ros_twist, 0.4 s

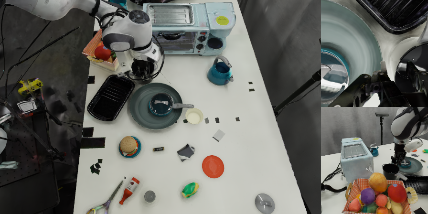R 665 107 90, -3 2 -100, 2 100 2, 36. Camera 519 -478 935, 17 42 -89, 93 -37 1

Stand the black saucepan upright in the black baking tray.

twist: {linear: {x: -0.002, y: 0.000, z: -0.013}, angular: {x: 0.00, y: 0.00, z: 0.00}}
gripper: {position: 0.036}
